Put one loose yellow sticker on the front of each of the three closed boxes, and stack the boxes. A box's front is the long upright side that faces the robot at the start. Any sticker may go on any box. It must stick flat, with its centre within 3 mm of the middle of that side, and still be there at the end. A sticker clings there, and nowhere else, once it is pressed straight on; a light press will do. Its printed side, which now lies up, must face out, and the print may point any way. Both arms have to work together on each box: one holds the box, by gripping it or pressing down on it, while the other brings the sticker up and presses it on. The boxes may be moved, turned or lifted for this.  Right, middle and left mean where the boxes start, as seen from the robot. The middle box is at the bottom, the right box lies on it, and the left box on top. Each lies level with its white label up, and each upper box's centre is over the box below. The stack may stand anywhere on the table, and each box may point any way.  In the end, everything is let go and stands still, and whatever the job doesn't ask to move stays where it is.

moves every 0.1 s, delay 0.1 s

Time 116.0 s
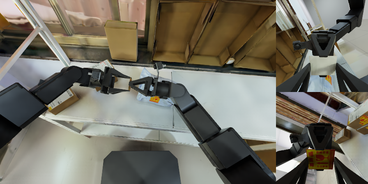C561 R492602316402499519507591542047e583605243 L492602316598500482483542411047e398574271

hold
L500500500500500500533
L500500500500500500533
L500500500500500500520
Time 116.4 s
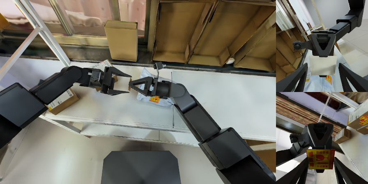C561 R492602316402499519507591542047e583605243 L492602316598500482483542411076e398574271

hold
hold
hold
hold
L496500501500500500521
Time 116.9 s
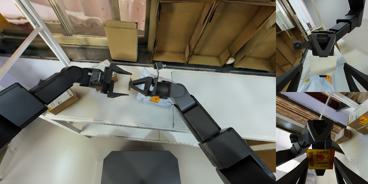C561 R492602316402499519507591542047e583605243 L493602316598500482483542411079e398574271

L492500502500500500521
L482502504499499503511
L474504506498497505500
L463513507495492511500
